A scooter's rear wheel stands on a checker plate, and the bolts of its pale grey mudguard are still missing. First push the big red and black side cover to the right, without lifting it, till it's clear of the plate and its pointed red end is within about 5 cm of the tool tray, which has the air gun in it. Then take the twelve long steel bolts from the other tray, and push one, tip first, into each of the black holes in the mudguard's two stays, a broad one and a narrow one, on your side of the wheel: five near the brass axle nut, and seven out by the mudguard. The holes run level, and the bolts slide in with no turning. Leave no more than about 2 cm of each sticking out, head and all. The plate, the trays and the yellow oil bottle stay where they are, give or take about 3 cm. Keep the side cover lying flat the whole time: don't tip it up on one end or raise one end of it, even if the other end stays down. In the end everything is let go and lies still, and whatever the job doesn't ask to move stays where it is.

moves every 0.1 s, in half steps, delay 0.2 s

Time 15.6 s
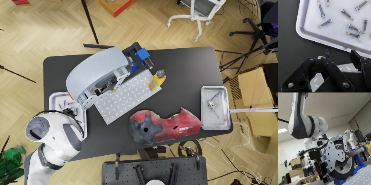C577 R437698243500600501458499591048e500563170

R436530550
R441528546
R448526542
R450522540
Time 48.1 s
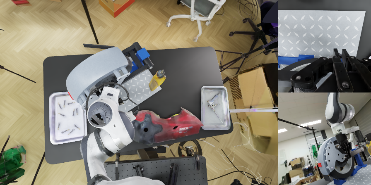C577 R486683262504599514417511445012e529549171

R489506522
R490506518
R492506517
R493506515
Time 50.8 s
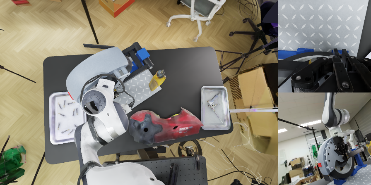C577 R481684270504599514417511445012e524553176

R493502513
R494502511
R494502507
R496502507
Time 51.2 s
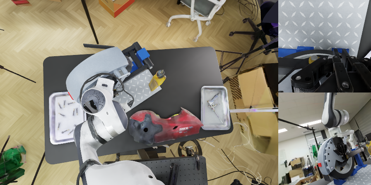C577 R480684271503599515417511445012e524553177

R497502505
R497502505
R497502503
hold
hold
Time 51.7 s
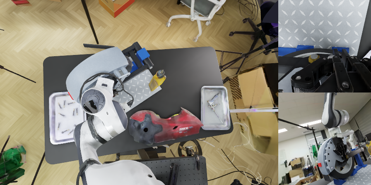C577 R480684272503599516417511445012e524553177

hold
hold
R502502498
R502502498
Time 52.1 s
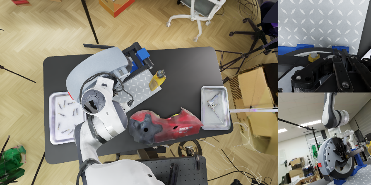C577 R479684272502599516417511445012e524554177

R503502497500500500514
R503502497500500500513
R505502495500500500513
R508502490500500500506
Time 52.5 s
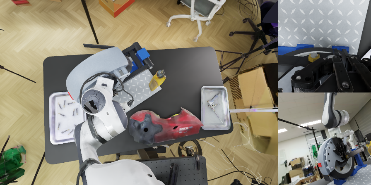C577 R479684273502599516417511445016e524554177

R521500470
R531500450
R535498426
R535494407
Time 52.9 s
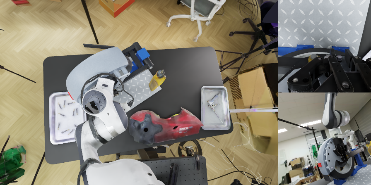C577 R480686272502599516417511445026e524553177

R511492400
R487494399502502500500
R461498406502510500500
R447502415502516500500
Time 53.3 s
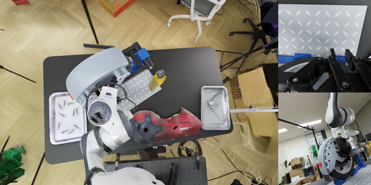C577 R482689262501599516417510445026e525551174

R440506426502520500500
R438508435502522502500
R437512443502524502523
R435516449502526500523
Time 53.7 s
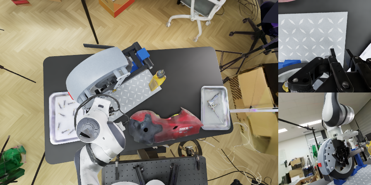C577 R473691251501599515413509451026e523550170

R432522456502526500521
R428526464502526500512
R423526477504526499500
R419526486504526499500
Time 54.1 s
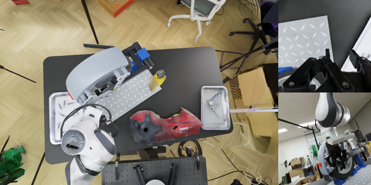C577 R463693242501599515408506462047e519551168

R415526496504526499500
R415526504504526499500
R417528515505526497500
R418528521503526497500
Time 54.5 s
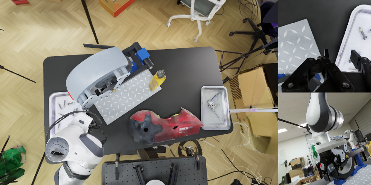C577 R451696238500599515404504472049e513554168

R418526529503528497500
R421524534501528496500
R444516531501522494500
R452514533501518494500
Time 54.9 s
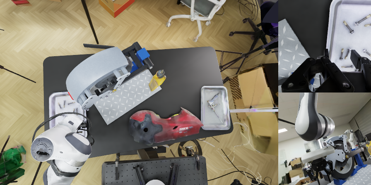C577 R437701239500599516401502485049e504560171

R458512534501516494500
R460508532501516494500
R467506528501514494500
R475508523501510494500
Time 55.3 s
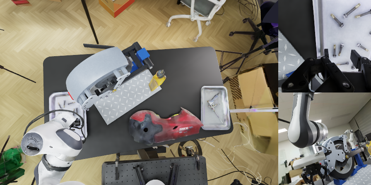C577 R430703242500599517400501492049e499566173

R481510520502508492500
R488510518500506492500
R490510516500504492500
R491508514501504494500
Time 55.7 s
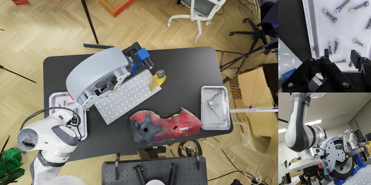C577 R425705246500599517400501496049e496570174

R491508514501504494500
R493506515501504494500
R495502513501504494500
R498498510499504494500
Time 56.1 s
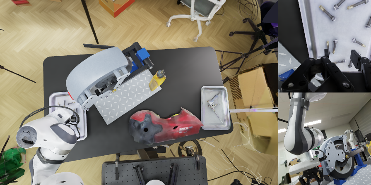C577 R423708247501599517400501497049e494572175

R501496506499504494500
R503494505499504494500
R505492505499504494500
R505492503499504494500
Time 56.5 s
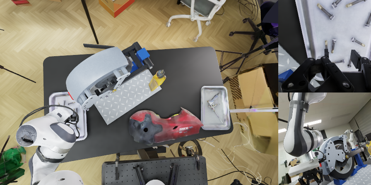C577 R422709248501599517400501497049e493574176

R503494503501504494500
R502496502
hold
hold
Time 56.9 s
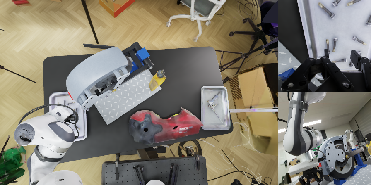C577 R422708249503599516400503499049e493574176

hold
hold
hold
hold
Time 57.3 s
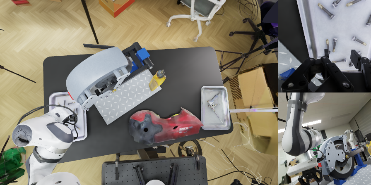C577 R422708249504598517400504499049e492574175

hold
hold
R497520493500504502474
R494540489499508504474
R492558488499506504477
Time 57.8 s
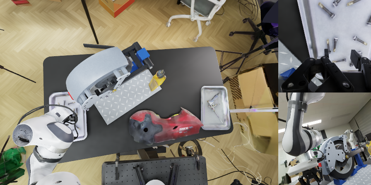C577 R422708249504598517400504499048e492575175

R490564490501504506486
R489558494501502506495
R488548499501502506500
R487538503
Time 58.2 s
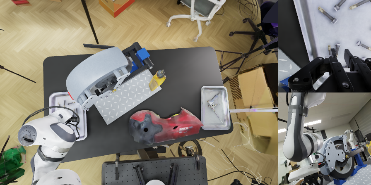C577 R423715247505598517400505502023e490578176

R487528505501500506500
R487524505501500506500
R489516506499500506500
R489516504499500506500
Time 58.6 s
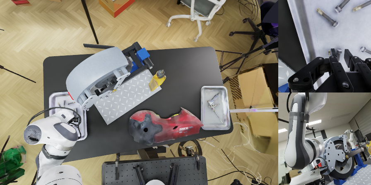C577 R423721247505598517400505502023e488582177

R491518504499502506500
R491516502499500506500
R491514502499500506500
R491512502501500506500
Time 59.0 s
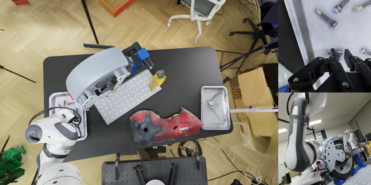C577 R423723248505598517400505502023e487583178

R491510502501500506500
R491510502501500506500
R491506502499502506500
R491504502499502506500
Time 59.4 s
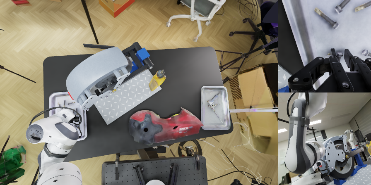C577 R423724248505598517400505502023e487584178

R491504502499502506500
R494504501499500506500
R494504501
R496502499
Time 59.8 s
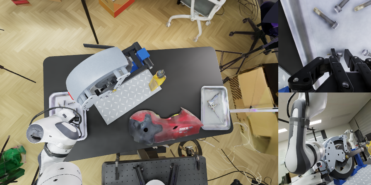C577 R423725248505598517400505503023e487585178

R497502497
hold
hold
hold
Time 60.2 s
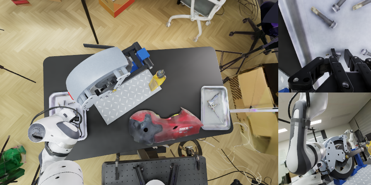C577 R422725248503599517400502503023e487585179

hold
hold
hold
hold
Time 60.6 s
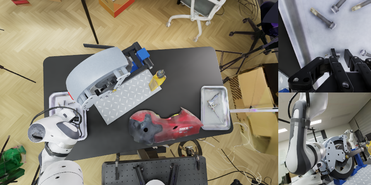C577 R422725248503599517400502503023e487585179

hold
hold
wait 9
R502498498500500500476
R502498498500500500476
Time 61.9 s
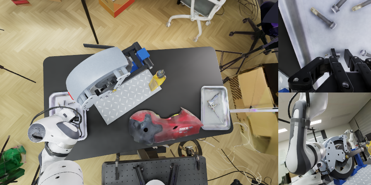C577 R422725248503599517400502502023e487585179

R502498498500500500478
R502498498500500500487
R502498498500500500488
R502498498500500500488
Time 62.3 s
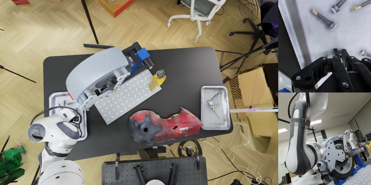C577 R422725248503599517400502502012e487585179

hold
hold
hold
hold
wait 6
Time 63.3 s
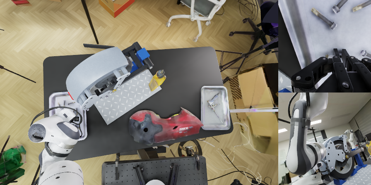C577 R422725248503599517400502502012e487585179

hold
R499470496
R500444492
R507420487502492498490
R514406481502484498490
R542412476503476497490
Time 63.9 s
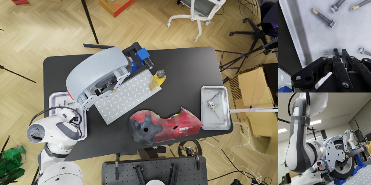C577 R421722248501599517400501502012e488582178

R565424475503472495490
R581434477503468495490
R586440480505468495490
R586442480505466497490
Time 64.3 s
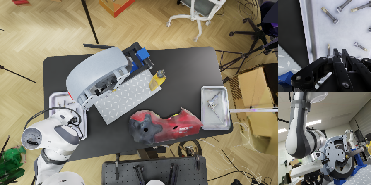C577 R424711246500598518400501493012e493573175

R583440477506466499490
R577438474506466501490
R576436471506466501490
R572434471506464501490
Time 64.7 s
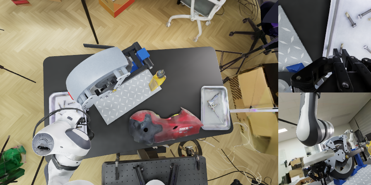C577 R436703244499598519403503477012e502563173

R570432470506464501490
R568432470505464503490
R568432472505466503490
R568430472505466503490
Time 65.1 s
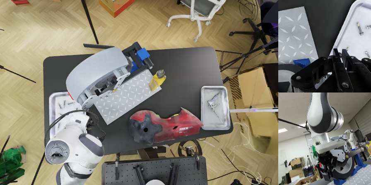C577 R449694240495598521409504459012e514553168

R567430474505468503490
R557430490505478503490
R545432508503486503490
R518448531503494503490
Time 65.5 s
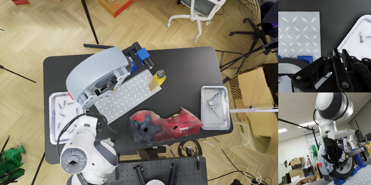C577 R459687237491597521416504446012e524547163

R497466542
R484482548
R476490546
R471496547
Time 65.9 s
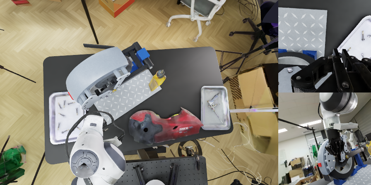C577 R465678239488597523419504442012e532544158

R468500544
R468504542
R471506539
R472506537
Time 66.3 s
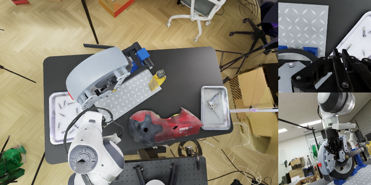C577 R464677242488597523419503442012e531544159

R472504537
R474504535
R474502533
R477504532
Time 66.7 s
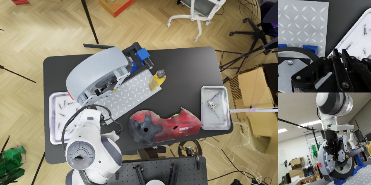C577 R462677244488597523419504442012e530545160

R478504528
R480504526
R480504524
R483502523
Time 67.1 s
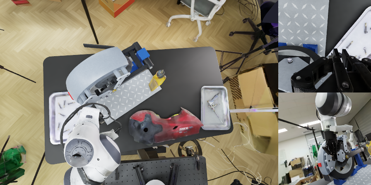C577 R461677246488597523419504442012e529545161

R483502523
R483502523
R483502521
R486502515
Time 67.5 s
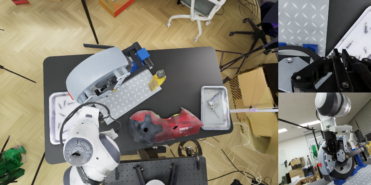C577 R461677246488597523419504442012e528546162

R490502508
R495500503
hold
R502498498
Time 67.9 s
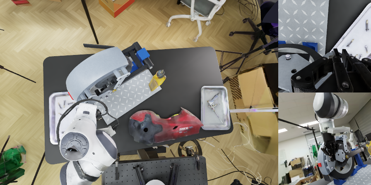C577 R459678249489597522419504442012e527547164

R503496497
R503498497
R503498497
R503498497
R503498497
R503498497
R503498497
R503498497
R503498497
R503498497
R503498497
R503498497
R503498497
R503498497
R503498497
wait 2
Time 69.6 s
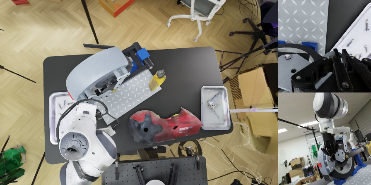C577 R459677249489597522419504442012e527547164

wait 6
R497502503
R497504503
R497504503
R497504503
R497504503
R497504503
R497504503
R497504503
R497504503
R497504503
R497504505
R497502505
R497502505
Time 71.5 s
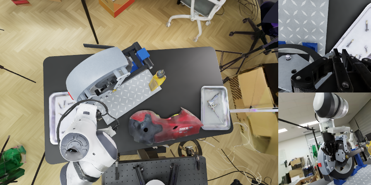C577 R459678248489597522419504442012e527546164

R497500505
R497498505
R497498505
R497500503
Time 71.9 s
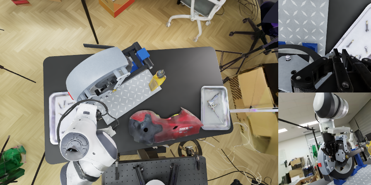C577 R459678248489597522419504442012e527547164

hold
hold
hold
hold
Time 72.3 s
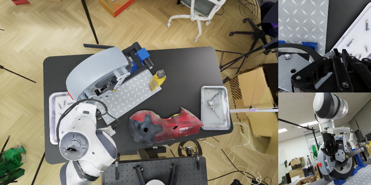C577 R458678249489597522419504442012e526547164

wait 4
R500496502
R499494504
R496494507
R494492511
R490494516
R488496520
R488496520
R488500520
R490500518
R490502518
R490502516
